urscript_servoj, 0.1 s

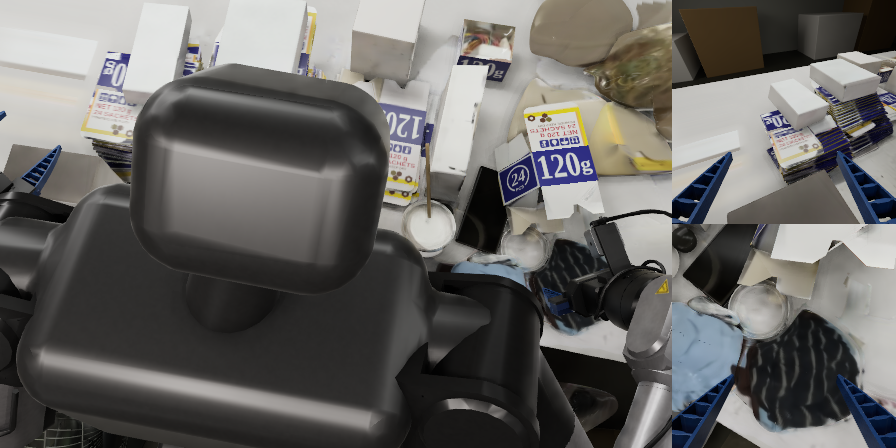R joints 28 -42 -30 -109 111 -72 43, 205 -450 63, 34 19 -92, 47 -88 -1, 101. L joints 29 15 55 -108 -70 -76 -12, 236 422 223, 90 -35 -28, -36 -93 -1, 101. Camera -73 -101 1063, 29 5 -95, 18 -98 0
servoj([0.4920, -0.7288, -0.5201, -1.9033, 1.9398, -1.2639, 0.7461]) # right
rq_move(0) # right
servoj([0.5086, 0.2580, 0.9559, -1.8891, -1.2185, -1.3287, -0.2118]) # left
rq_move(0) # left

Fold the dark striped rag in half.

servoj([0.5005, -0.7646, -0.4784, -1.9061, 1.9848, -1.2547, 0.7842]) # right
